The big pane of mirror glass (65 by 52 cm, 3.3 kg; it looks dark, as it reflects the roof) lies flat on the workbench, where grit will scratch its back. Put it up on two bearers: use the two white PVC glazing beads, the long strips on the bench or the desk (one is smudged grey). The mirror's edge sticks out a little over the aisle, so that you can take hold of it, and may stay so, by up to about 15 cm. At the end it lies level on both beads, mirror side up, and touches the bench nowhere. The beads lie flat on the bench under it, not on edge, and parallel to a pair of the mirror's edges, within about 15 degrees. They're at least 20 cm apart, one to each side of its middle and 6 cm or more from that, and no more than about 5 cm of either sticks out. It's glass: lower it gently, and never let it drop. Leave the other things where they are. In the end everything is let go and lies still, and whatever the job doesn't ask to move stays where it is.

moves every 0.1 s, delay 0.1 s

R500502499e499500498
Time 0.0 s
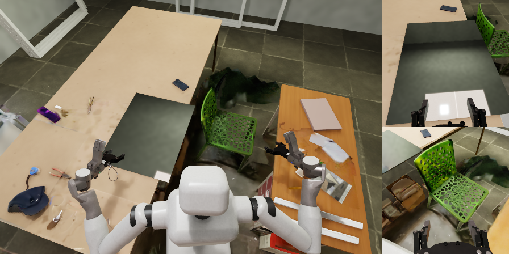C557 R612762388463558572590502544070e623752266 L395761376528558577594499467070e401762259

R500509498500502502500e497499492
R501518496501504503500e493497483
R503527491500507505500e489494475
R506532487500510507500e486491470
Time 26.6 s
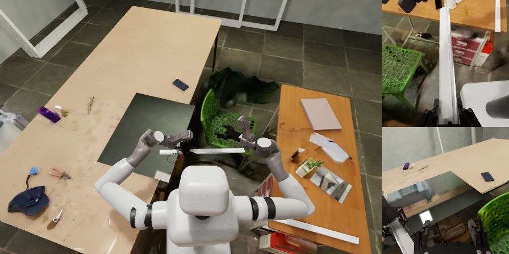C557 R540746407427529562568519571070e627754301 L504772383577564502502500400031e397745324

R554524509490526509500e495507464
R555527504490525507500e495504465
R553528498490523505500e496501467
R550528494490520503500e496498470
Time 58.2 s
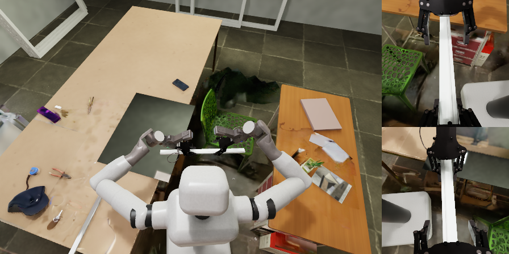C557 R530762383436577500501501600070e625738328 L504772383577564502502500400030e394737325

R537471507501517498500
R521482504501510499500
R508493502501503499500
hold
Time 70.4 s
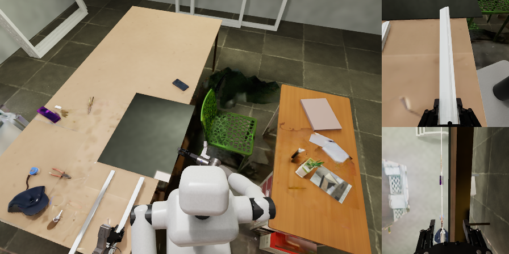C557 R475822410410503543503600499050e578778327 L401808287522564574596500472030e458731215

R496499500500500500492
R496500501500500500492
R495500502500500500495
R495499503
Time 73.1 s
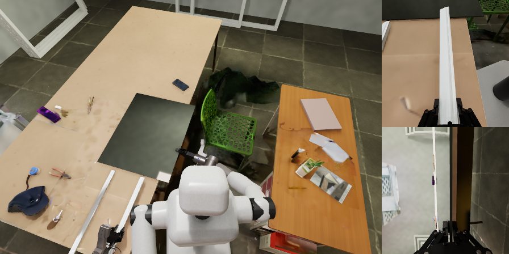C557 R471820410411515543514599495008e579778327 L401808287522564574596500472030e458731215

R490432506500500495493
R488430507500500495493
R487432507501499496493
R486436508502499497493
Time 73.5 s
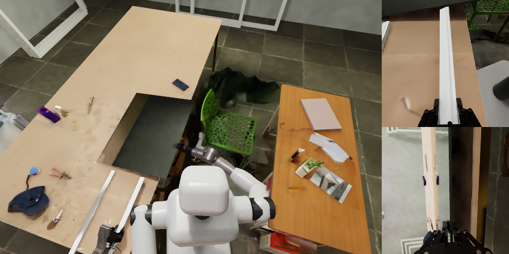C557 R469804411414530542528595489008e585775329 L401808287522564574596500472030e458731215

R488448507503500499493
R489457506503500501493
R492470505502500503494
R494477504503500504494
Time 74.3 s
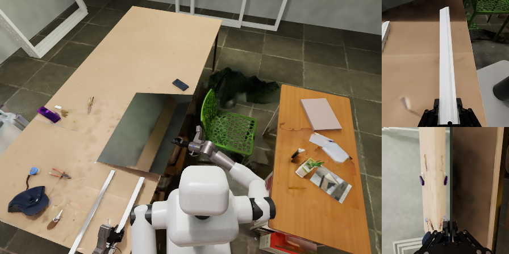C557 R466792412416536541535593489007e584772334 L401808287522564574596500472030e458731215

R496484503502500503494
R497490502
R499495502
R500497501
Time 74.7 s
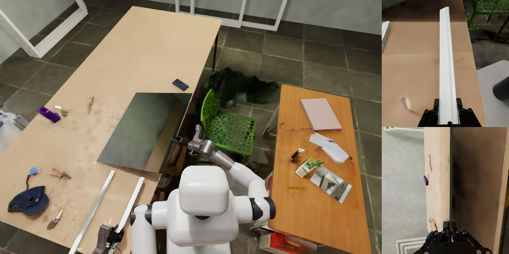C557 R465788412415533542532594490006e583772334 L401808287522564574596500472030e458731215

R500498501
hold
hold
L502501505
L505503510
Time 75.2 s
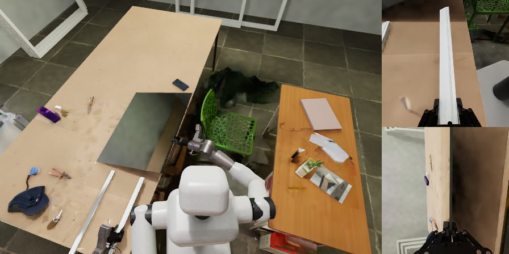C557 R465788413415533542532594491005e583772334 L401808287521564573596500472030e458731215

L507504514e492490498
L508504515e490488497
L510504513
L509504513
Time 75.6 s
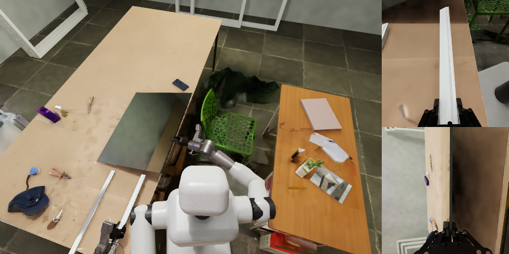C557 R465788413415533542532594491005e583772334 L403810292521564574596500472030e456729214

L508504514
L507503514
L507503514e496501500
L507503514e496501500
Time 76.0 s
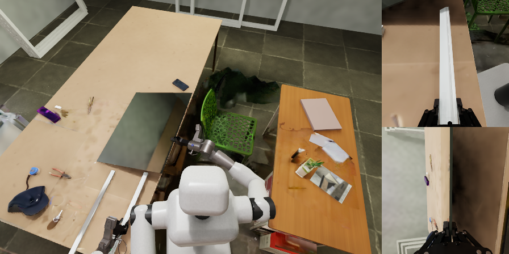C557 R465788413415533542532594491005e583772334 L405811297521564573596500472030e456730215

L509504514
L508504515
L508503516
L508503515
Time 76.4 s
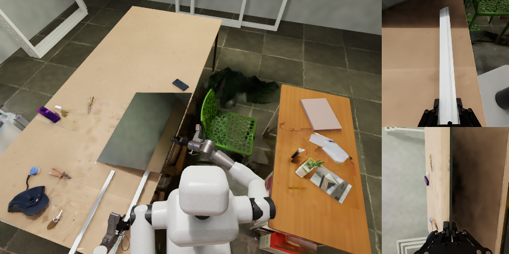C557 R465788413415533542532594491005e583772334 L408813301521565573596500472030e456731215

L508504515
L507503514
L507502515
L507502515
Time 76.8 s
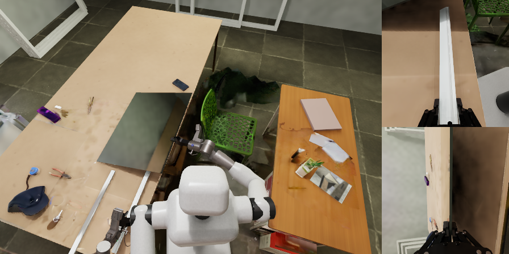C557 R465788413415533542532594491005e583772334 L410814306521565573596500472030e455733215

L507501516
L507501516
L507502517
L508502516
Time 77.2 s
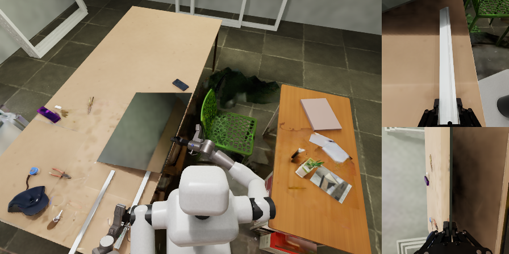C557 R465788413415533542532594491005e583772334 L412816312521565573596500472030e454735216

L508501516e490501500
L507501514e489499500
L507501513
L507501514
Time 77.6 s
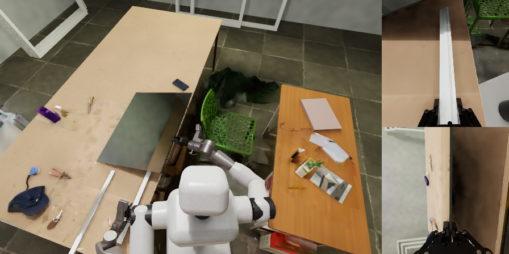C557 R465788413415533542532594491005e583772334 L414817317521565573596500472030e452736216

L507500517
L507499517
L506499517e490503501
L506499516e489502501
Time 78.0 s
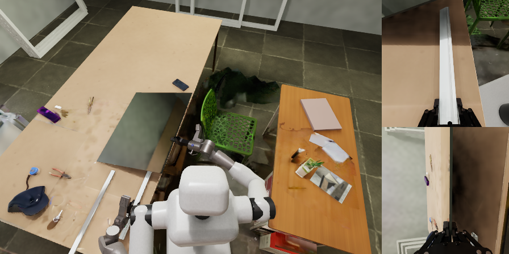C557 R465788413415533542532594491005e583772334 L416817322521565573596500472030e450739217

L508500515
L507500515
L507499516501500500490
L507499516
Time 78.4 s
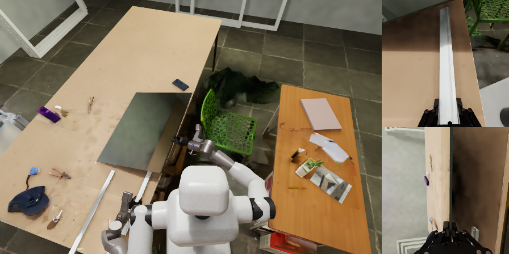C557 R465787413415533542532594491005e583772334 L418818328521565573596500473030e447741217

L507499516e489505503
L506499516e486504503
L508500516
L508500517
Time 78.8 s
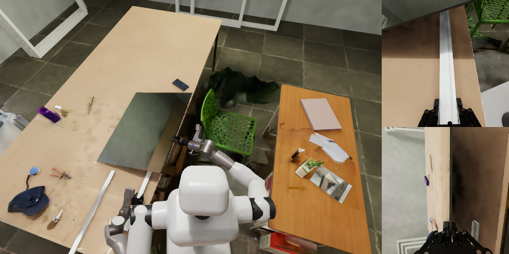C557 R465787413415533542532594491005e583772334 L420818333520565573596500473030e443743219

L507499517
L506499515
L506499515
L507499516501500500490
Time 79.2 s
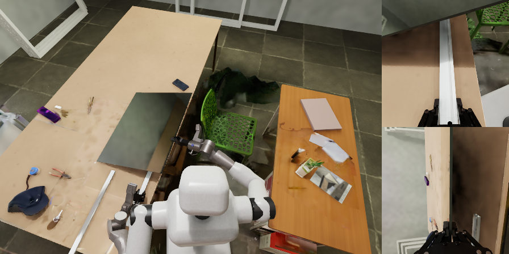C557 R465787413415533542532594491005e583772334 L422819339521565573596500473030e441747221

L507499517e490508506
L507499516e489508507
L507499516
L507499516
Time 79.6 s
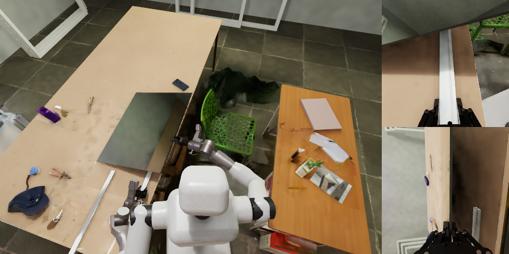C557 R465787413415533542532594491005e583772334 L423819345520564574596500473030e438750223

L507499516
L506499515
L505499514
L504499513
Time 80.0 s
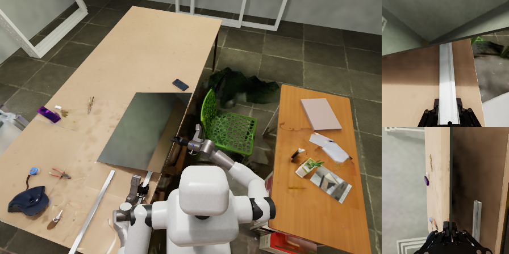C557 R465787413415533542532594491005e583772334 L425819350520564574596500473030e436754226

L504500511
L504500510500500500490
L503500509
L503500509
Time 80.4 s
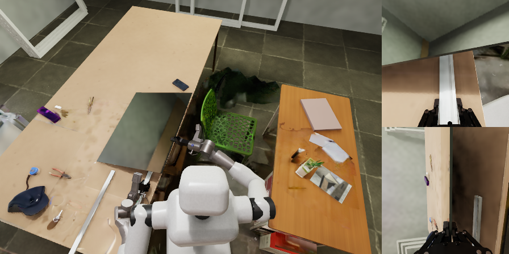C557 R465787413415533542532594491005e583772334 L427819354520564574596500473030e435757228

L503500508
L503500507
L502501506
L502501506
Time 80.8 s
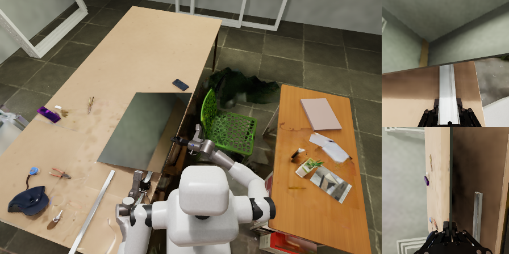C557 R465787413415533542532594491005e583772334 L427819357520564574596500473030e434760230

L502501505
L502501505
L501501505
L501501505
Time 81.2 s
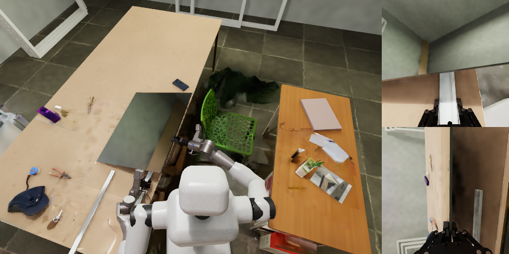C557 R465787413415533542532594491005e583772334 L428819359520564574596500473030e434761231

L501502504
L502502504
L502502504
L502502504
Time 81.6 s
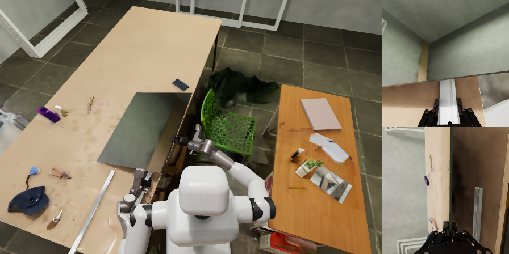C557 R465787413415533542532594491005e583772334 L428819361520564574596500473030e433762233

L502502504
L501502502
L500502501
L500502500
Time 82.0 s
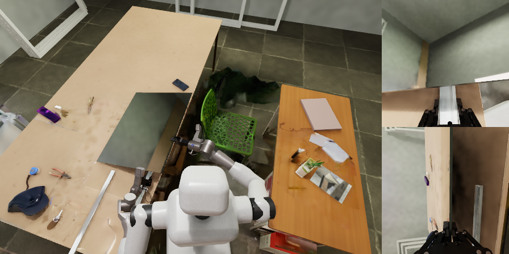C557 R465787413415533542532594491005e583772334 L429819362520564574596500473030e433763234

L500502499
L500502499
L500502499
L500502499
L500502499
L500502499499500500527
L500502499499500500527
L500501500500500500523
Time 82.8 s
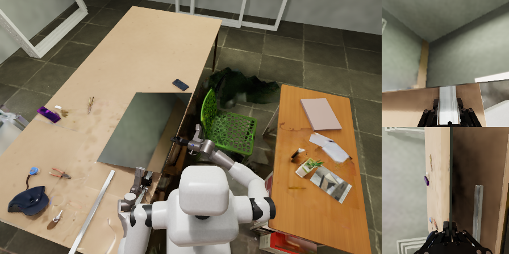C557 R465787413415533542532594491005e583772334 L429820362520564574596500473041e433764234

L501498501501500500506
L501498501
hold
hold
L498499495500500500511
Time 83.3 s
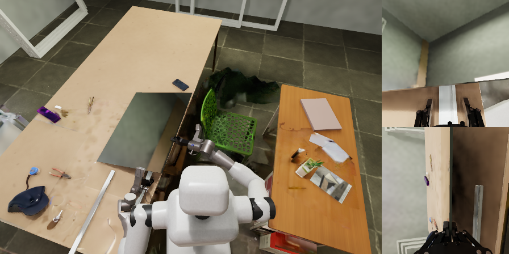C557 R465787413415533542532594491005e583772334 L429820362520564574596500473055e433763233

L497499489500500500511
L496499485500500499508
L496499484
L495500484
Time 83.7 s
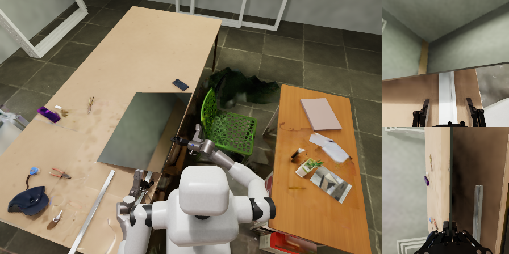C557 R465787413415533542532594491005e583772334 L428820358521564574596500473065e434760231

L495500485
L495499485
L496499486
L496500486
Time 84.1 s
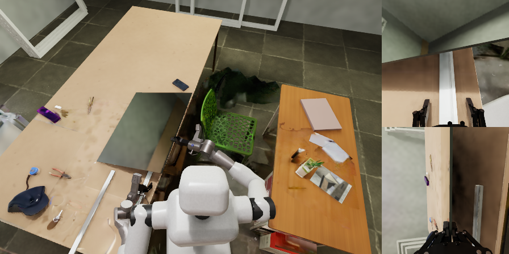C557 R465787413415533542532594491005e583772334 L426819353521564574596500473066e435757227

L496500486
L495500485
L496500485
L495501484
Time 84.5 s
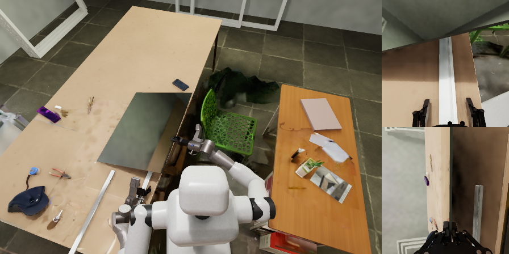C557 R465787413415533542532594491005e583772334 L425819347521564574596500473066e438752224

L495501484
L495501484
L496501486
L495501486
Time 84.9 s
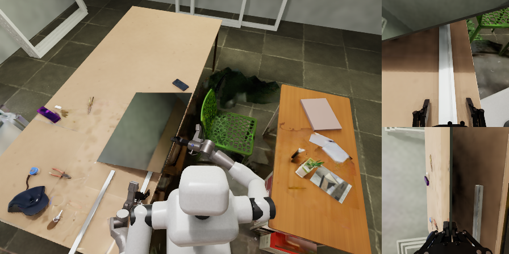C557 R465787413415533542532594491005e583772334 L423819341521564574596500473066e440747221

L495501485
L495501484
L495501484
L495501484
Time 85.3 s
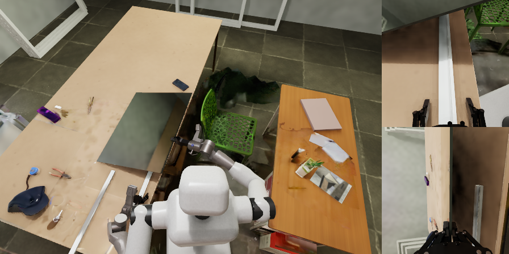C557 R465787413415533542532594491005e583772334 L422819336521564574596500473066e441744219

L494502483
L495502484
L495501486
L496501487499499500494
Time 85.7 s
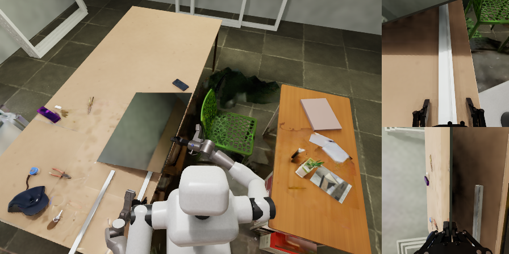C557 R465787413415533542532594491005e583772334 L420819330521564574596500473066e444740217

L496501488500499500494
L496501489500500500495
L496502489
L497501490
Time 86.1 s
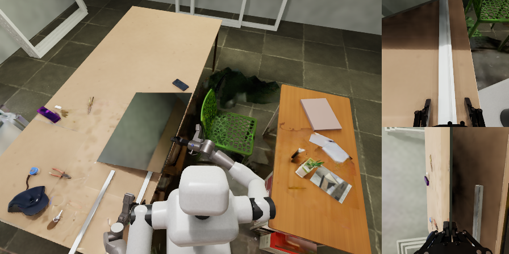C557 R465787413415533542532594491005e583772334 L419820326521564574596500473060e445737216

L497501491
L497501492
L497501493
L498501494
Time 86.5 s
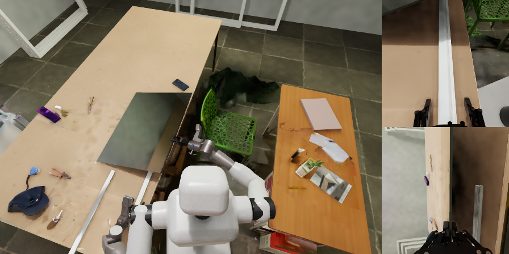C557 R465787413415533542532594491005e583772334 L418820323521564574596500473060e446736216

L498500494
L498500494
L498501494
L498501495
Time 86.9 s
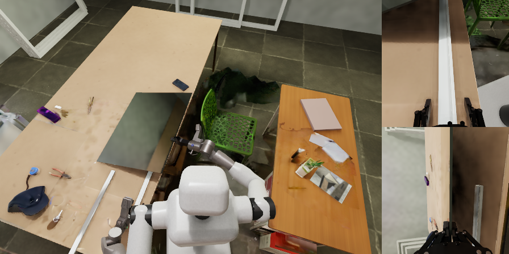C557 R465787413415533542532594491005e583772334 L418820321521564574596500473060e447735216

L498500495
L498500495
L498500494
L498500494
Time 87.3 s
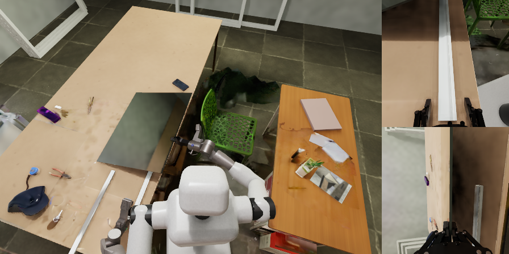C557 R465787413415533542532594491005e583772334 L417820319521564574596500473060e447734215

L498501494e506501500
L498501495e506501500
L498500498
hold
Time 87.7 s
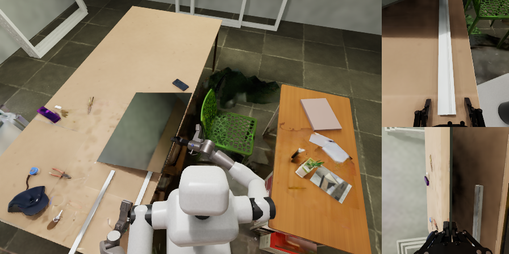C557 R465787413415533542532594491005e583772334 L417820317521564574596500473060e448734215

hold
hold
L500500500500500500460
L500500500500500500460
L500500500500500500460
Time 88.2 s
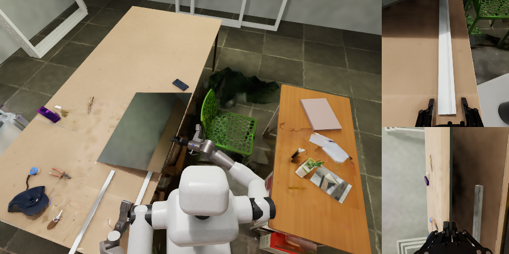C557 R465787413415533542532594491005e583772334 L417820317521564574596500473040e449734215

L500500500500500500470
L500500500500500500470
L500500500500500500470
hold
